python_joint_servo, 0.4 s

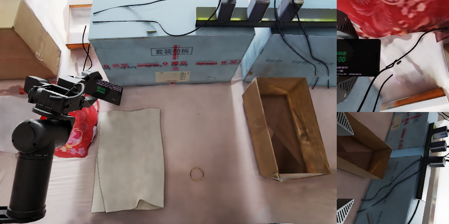R joints 25 -21 -75 -154 1 75 96, 266 -448 276, 75 31 -58, 38 -93 -1, 108. L joints -10 30 -3 -106 123 11 75, 533 273 53, 49 -22 -85, 78 -34 53, 68. Camera 156 38 762, 36 -2 -93, -5 -100 0
right.servo_j([0.442, -0.358, -1.317, -2.689, 0.011, 1.303, 1.674])
right.gripper.move(0.108)
left.servo_j([-0.175, 0.530, -0.048, -1.857, 2.145, 0.186, 1.306])
left.gripper.move(0.068)

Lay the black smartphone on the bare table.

left.servo_j([-0.177, 0.530, -0.046, -1.863, 2.146, 0.185, 1.300])
left.gripper.move(0.052)
